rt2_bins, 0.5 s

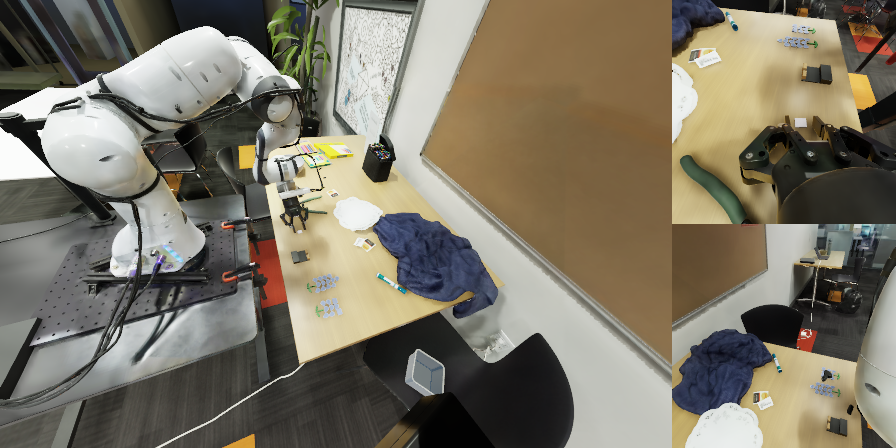R 400 127 14, 9 -74 -67, -99 -12 1, 46. Camera 250 -507 754, 33 61 -73, 92 -37 10

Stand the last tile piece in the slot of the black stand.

0 128 128 134 130 129 128 255
